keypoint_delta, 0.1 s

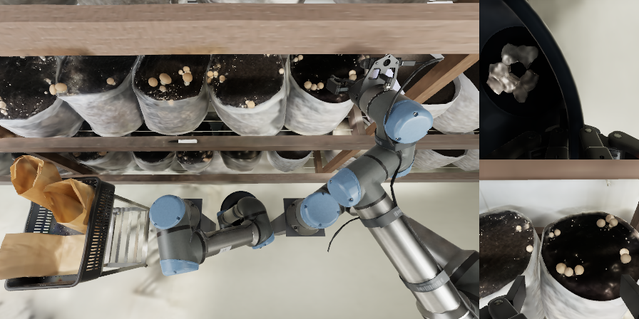R 326 549 476, -2 53 84, 100 0 3, 88. L 23 1708 89, -2 98 18, 10 18 -98, 8. Camera 1931, 0 94 35, 100 0 0

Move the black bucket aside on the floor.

L500503500499499507501502493
